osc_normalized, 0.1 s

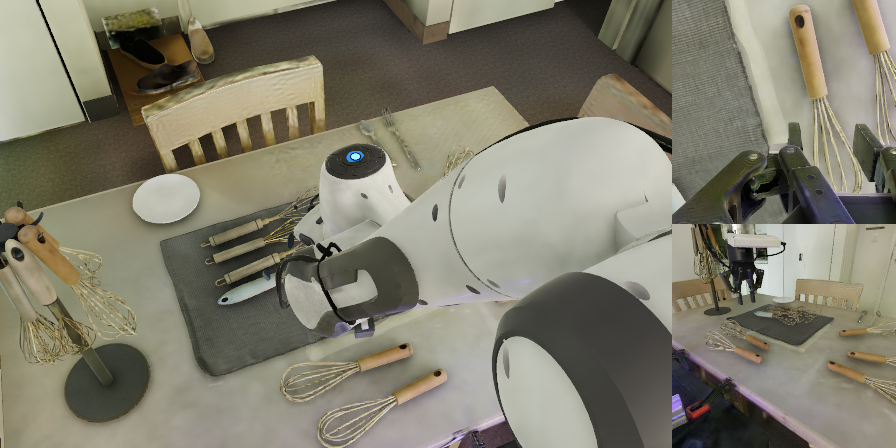R 392 -6 155, -1 -5 -100, -96 28 0, 41. Camera -28 204 958, 59 -24 -77, -37 -93 0

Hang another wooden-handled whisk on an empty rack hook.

[-0.010, -0.036, -0.038, 0.026, 0.000, 0.098, 0.08]
